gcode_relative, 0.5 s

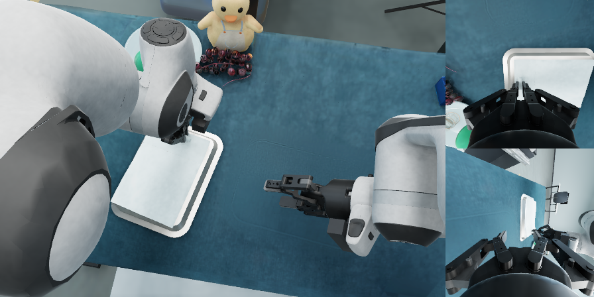R 361 -59 96, 16 83 -53, 10 52 85, 64. L 489 162 51, -2 1 -100, -97 24 2, 9. Camera 98 18 852, 42 6 -91, 13 -99 0

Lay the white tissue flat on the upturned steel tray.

T1 G91 G1 X0.0 Y0.0 Z0.0 A0.0 B0.0 C0.0 S63.7
T2 G91 G1 X1.3 Y-0.3 Z-3.3 A0.0 B-0.2 C0.3 S30.4
